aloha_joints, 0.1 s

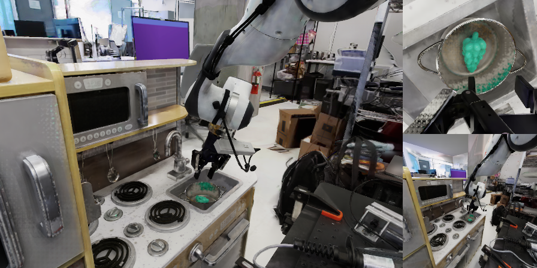R joints 1 65 -19 -85 58 147 -35, 685 -164 59, 21 17 -96, 33 92 23, 54. Camera 231 396 492, 60 -71 -36, -75 -66 4
[0.015, 1.140, -0.327, -1.479, 1.017, 2.573, -0.613, 0.61]

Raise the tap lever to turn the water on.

[-0.071, 1.155, -0.254, -1.441, 1.243, 2.551, -0.939, 0.61]
